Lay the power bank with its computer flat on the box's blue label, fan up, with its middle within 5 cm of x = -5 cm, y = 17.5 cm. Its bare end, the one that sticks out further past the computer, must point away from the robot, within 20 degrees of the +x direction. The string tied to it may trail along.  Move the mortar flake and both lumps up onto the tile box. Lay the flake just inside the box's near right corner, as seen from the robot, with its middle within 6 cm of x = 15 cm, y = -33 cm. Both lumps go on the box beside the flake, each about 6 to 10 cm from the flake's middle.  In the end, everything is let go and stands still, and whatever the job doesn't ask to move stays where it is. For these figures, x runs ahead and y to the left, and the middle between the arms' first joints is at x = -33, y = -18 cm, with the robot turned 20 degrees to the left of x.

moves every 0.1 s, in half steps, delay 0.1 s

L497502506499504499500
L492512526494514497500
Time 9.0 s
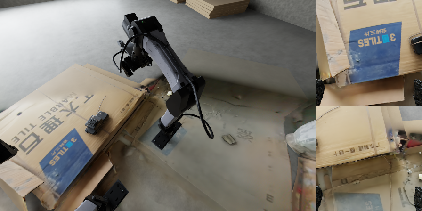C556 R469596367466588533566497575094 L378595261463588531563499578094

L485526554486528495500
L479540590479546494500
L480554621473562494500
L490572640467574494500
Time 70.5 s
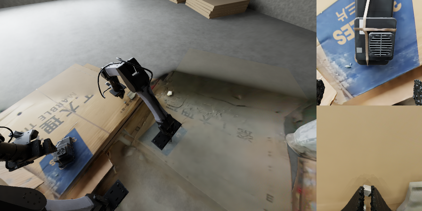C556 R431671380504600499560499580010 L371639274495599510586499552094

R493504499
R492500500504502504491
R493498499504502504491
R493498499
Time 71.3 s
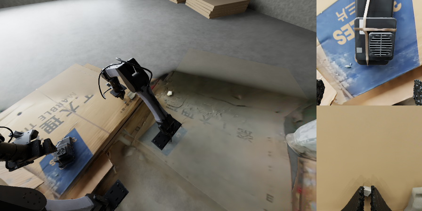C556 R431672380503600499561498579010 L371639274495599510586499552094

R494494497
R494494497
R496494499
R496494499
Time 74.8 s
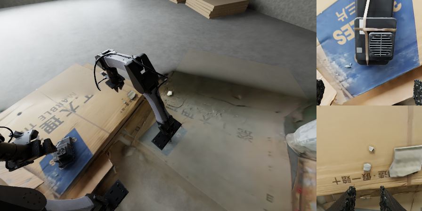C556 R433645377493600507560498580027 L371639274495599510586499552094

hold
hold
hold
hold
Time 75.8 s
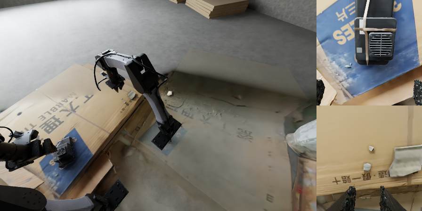C556 R433645377493600507560498580027 L371639274495599510586499552094

done
